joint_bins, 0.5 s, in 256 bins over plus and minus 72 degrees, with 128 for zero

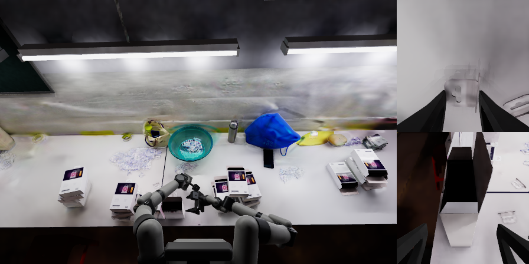R joints -18 49 -57 -119 17 7 -34, 316 74 175, 0 90 -43, 100 0 -1, 73. L joints -37 20 -59 -67 -48 10 -66, 495 116 24, 6 12 -99, -87 50 1, 34. Camera -90 -18 1289, 65 2 -76, 0 -100 -3

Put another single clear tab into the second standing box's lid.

128 128 128 128 128 128 128 210 134 116 139 136 131 164 124 62
